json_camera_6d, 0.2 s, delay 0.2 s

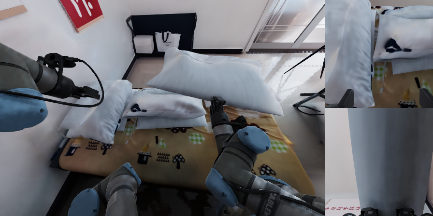R 268 -58 582, 6 -82 56, 2 56 82, 22. L -322 -48 493, 9 17 98, 99 4 -10, 88. Camera 907, -5 -63 -78
{"right": {"position": [0.268, -0.058, 0.582], "rotation": [0.998, 0.042, -0.053, 0.020, 0.565, 0.825], "gripper": 0.022}, "left": {"position": [-0.322, -0.048, 0.493], "rotation": [0.052, -0.985, 0.165, 0.995, 0.036, -0.098], "gripper": 0.088}}

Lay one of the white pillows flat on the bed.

{"right": {"position": [0.354, -0.034, 0.528], "rotation": [0.996, 0.079, -0.047, -0.004, 0.542, 0.840], "gripper": 0.000}, "left": {"position": [-0.322, -0.048, 0.493], "rotation": [0.052, -0.985, 0.165, 0.995, 0.036, -0.098], "gripper": 0.088}}
